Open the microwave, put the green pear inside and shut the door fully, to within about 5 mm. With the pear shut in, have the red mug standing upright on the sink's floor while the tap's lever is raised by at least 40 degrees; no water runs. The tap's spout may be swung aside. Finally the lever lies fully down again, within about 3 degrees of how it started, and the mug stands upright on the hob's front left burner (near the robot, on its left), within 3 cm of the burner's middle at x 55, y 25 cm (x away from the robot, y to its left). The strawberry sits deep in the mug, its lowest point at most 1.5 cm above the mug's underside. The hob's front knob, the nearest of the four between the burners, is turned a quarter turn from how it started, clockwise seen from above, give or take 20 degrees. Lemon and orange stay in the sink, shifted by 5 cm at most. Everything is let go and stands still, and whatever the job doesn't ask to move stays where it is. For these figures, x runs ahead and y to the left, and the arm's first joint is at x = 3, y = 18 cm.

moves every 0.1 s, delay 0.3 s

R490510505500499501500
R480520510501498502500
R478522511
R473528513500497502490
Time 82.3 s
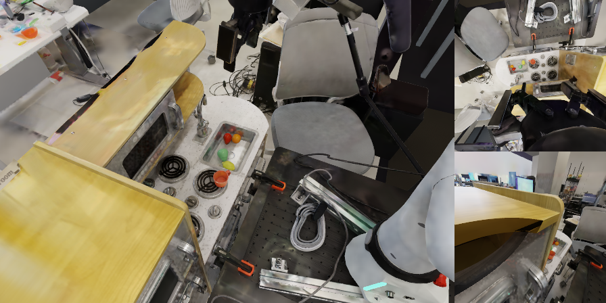C554 R506585366493600506448502415088e603509284

R469530514500496502490
R465532516500496503492
R470525513500497503500
R469525514500497503493
R467525516500496504493
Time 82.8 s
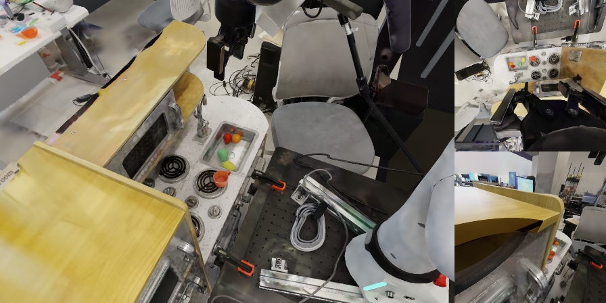C554 R499594370492599508449502414077e596508289

R463527518500496504495
R469521516499496503500
R467523518500496503495
R465524519500496504495
R462528520500496504500
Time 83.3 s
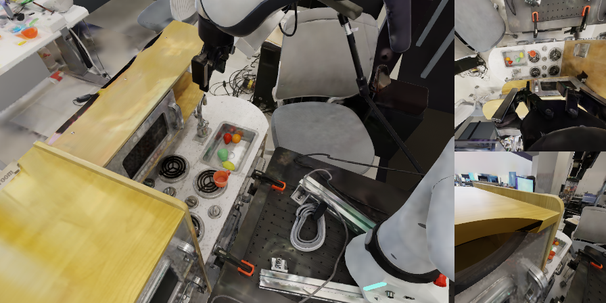C554 R490605374489599508452502412070e587507295

R468523517500497503500
R467524518500497503494
R464525519501497503494
R461528521501496504495
R468523517501497503500
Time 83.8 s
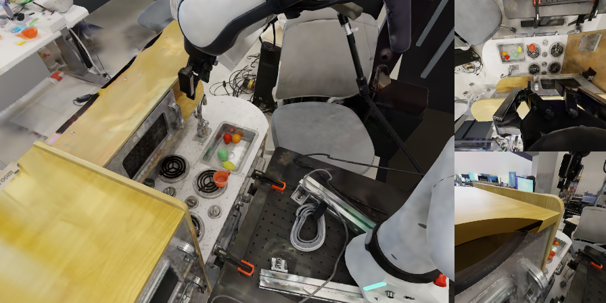C554 R481614378486599508455501411065e577509301

R469527517500497503500
R471528516500497503500
R472528514501497503500
R476528512501498502500
R480525509
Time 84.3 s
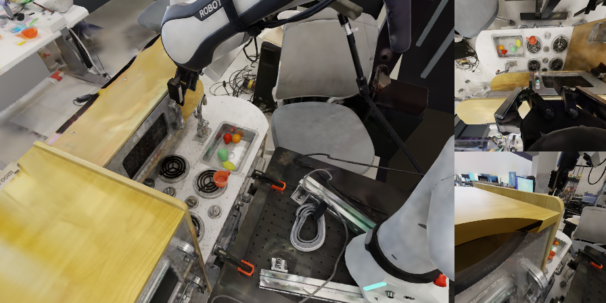C554 R472626384484598508457500410059e565513308

R483520508
R485516507
R487510506
R488508505
R489507505
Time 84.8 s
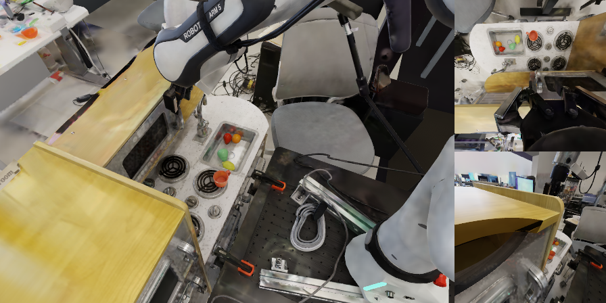C554 R467636386483598508458500409059e557517313

R490507504
R490507504
R490508505
R490505505
R491503505
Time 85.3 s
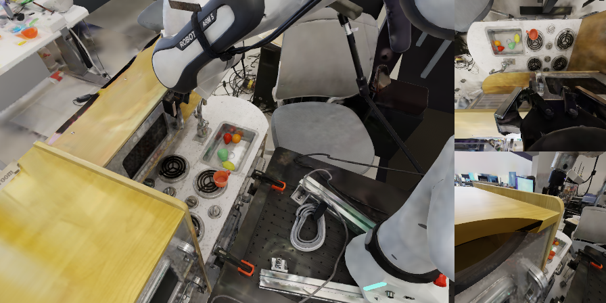C554 R466640387483598508458500409059e554519314

R492500504
R492499504500499502460
R492498504500499502460
R492498504500499502460
R494499503500499502460
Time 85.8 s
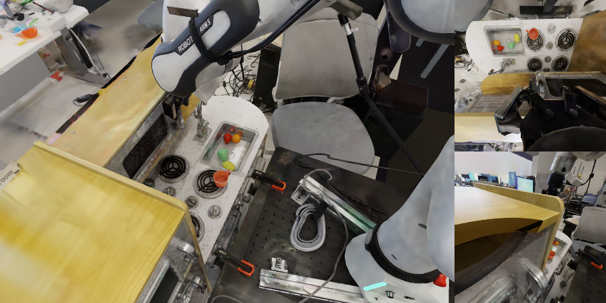C554 R465642387483598508458500409057e553519315

R496500502500499501465
R496501499500499501475
R495501497500499501478
R495501497500499501478
R495501497500499501478
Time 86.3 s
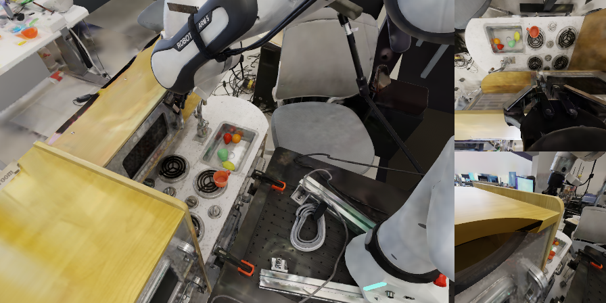C554 R464641389482598508459500409022e553520316

R495501497
R495501497
R495501497
R495501497
R495501497
R495501497
R495501497
R495501497
R495501497
R495501497
R495501497
R495501497
R506501490500505500490
R517501483500510500490
R528501473500516500490
R539501464500521500490
R540501463500519499490
R542501457499520499490
R543501453499520499490
R538500456499518499490
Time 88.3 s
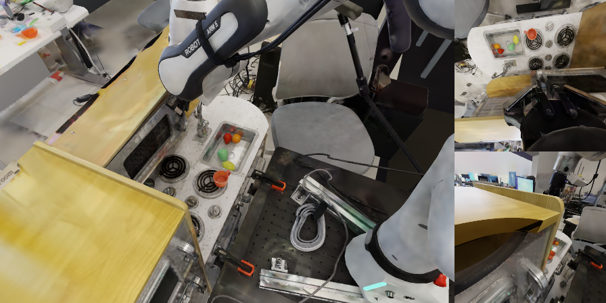C554 R467642387481598510450500413022e555518314

R537500452499519499490
R537500448499520499490
R532500452499517500490
R531500448500518500490
R529500445500519500490
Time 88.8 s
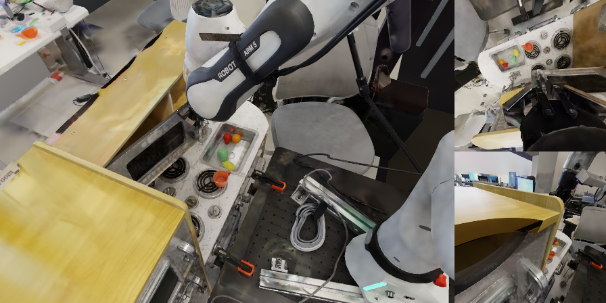C554 R480641376485598514431500428022e564513307

R525500449500516500490
R524500445499517501490
R523500441499518501490
R519500445499516500490
R517500442500517500490
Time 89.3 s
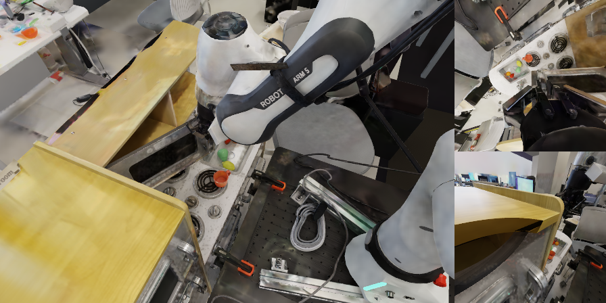C554 R488642365489598517418501443022e573509302

R515500440500518500490
R512500445501515500490
R508500453501512501490
R504500467502506501490
R501500477502502501490
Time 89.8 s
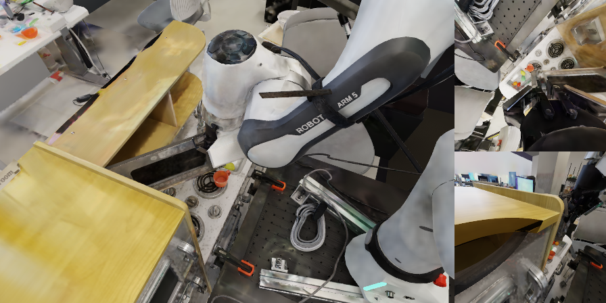C554 R495642349494598518406500465022e582508297

R500500483502500501528
R499500486502499501528
R499500487502499501528
R502500490501500500519
R506501495501501500509
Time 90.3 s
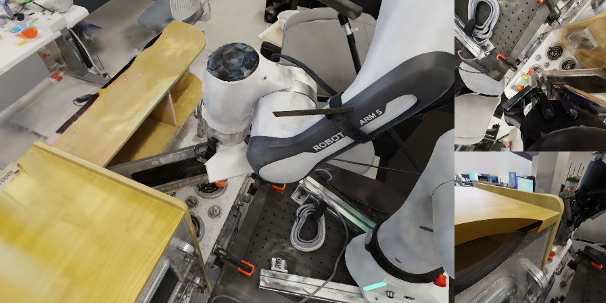C554 R496641342495598518404500472027e585507294

R507500499
R506499502
R504498502
R503497502
R502498502
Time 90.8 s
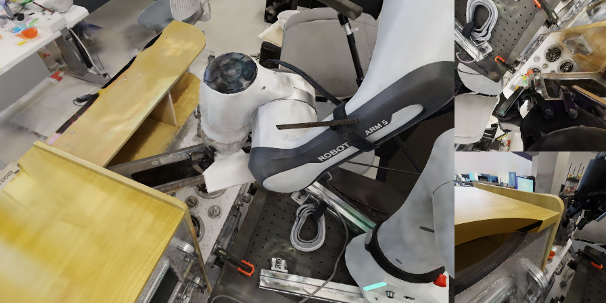C554 R495642339495598519404500471050e585507294

hold
hold
R500487498
R501473495
R502457492
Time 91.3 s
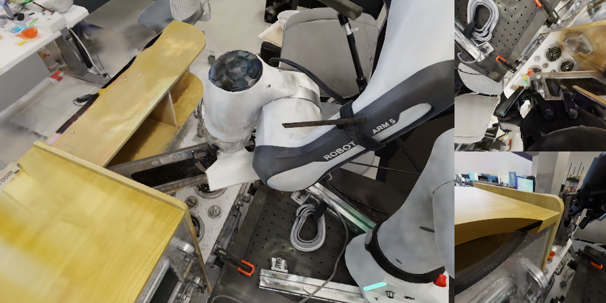C554 R496641339494598520404500472050e587507293

R503444490
R502455490
R502471492
R502487493498499498500
R501498494497499498500
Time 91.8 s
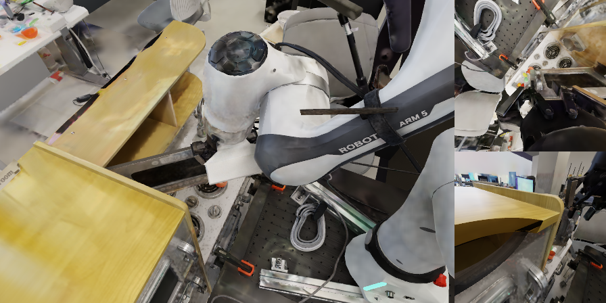C554 R496631339493597522404499473050e595507290

R500502494497499497500
R500502494497499497500
R499501495497499498500
R498500498
R497499500
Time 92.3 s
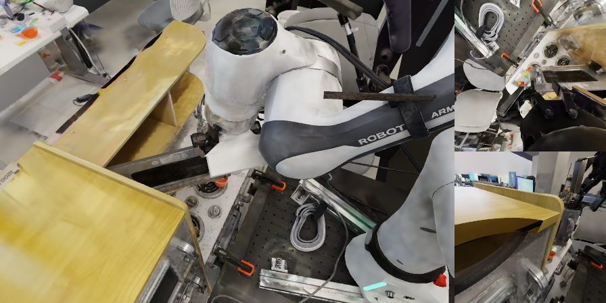C554 R497626338493597522404499473050e601508288

R497499502
R497500502
R498501502
R499501501
hold
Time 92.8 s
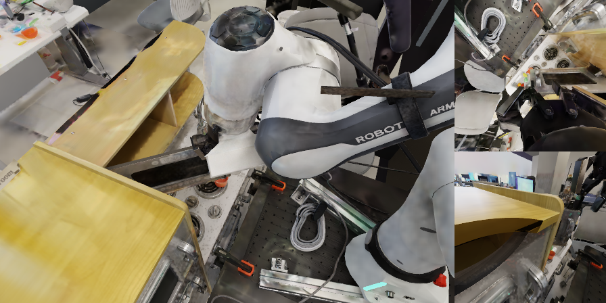C554 R497625336494598519404499472050e601508288

hold
hold
hold
hold
R515499503500496500500
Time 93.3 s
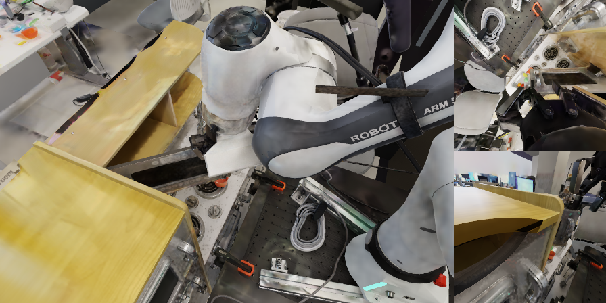C554 R497626337494598519404500472050e600508288

R529498507500491499500
R530498507500491500500
R540497509499490501500
R547496509499488501500
R554496510499486501500
R543497507500489501500
R537503514501489502500
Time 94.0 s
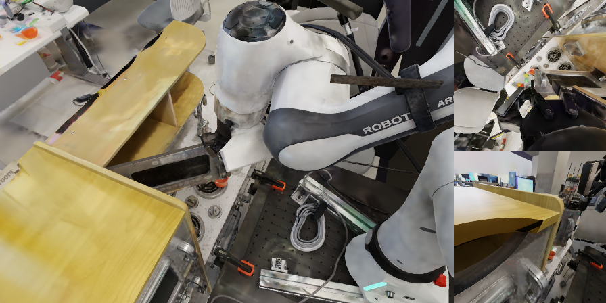C554 R503626339495598517407502464050e605509287

R531511523502489502500
R530517531502489501500
R517523536502491501500
R505527538502494502500
R495531540502496501500
